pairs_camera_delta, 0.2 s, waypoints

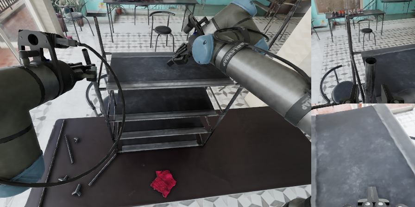R 62 -172 652, -71 39 59, 14 -74 66, 0. L -207 -109 459, 9 -39 91, 99 13 -4, 36. Camera 945, 6 -66 -75

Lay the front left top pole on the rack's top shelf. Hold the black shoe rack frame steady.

R: position x=+0 y=+2 z=+4 grip=-1 | L: position x=+1 y=-6 z=+14 rotation rx=+0.0 ry=+0.1 rz=-0.1 grip=-1
